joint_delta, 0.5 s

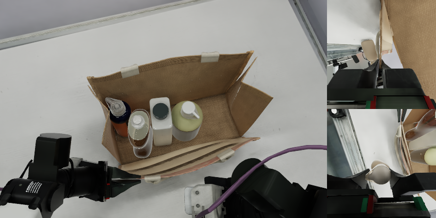R joints 44 60 50 -44 -21 -27, 153 -95 163, 14 63 -76, 97 -22 -1, 62. L joints -21 93 57 -32 42 -96, 263 52 130, 0 -73 -69, 92 -27 30, 5. Camera 163 4 818, 33 -8 -94, -25 -97 -1

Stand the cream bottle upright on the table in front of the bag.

R502497485508503503525 L498521492516459482496
